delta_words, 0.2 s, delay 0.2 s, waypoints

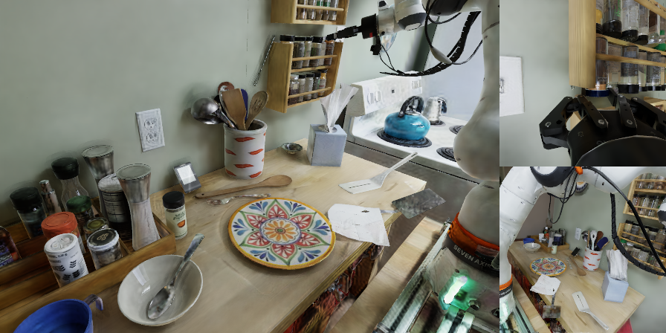R 319 28 1182, -87 29 39, -41 0 -91, 50. Camera 467, 2 46 89, 100 -3 0

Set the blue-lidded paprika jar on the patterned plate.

R right 4 up 5 near 4 tipaway 3 tipleft 3 close 40
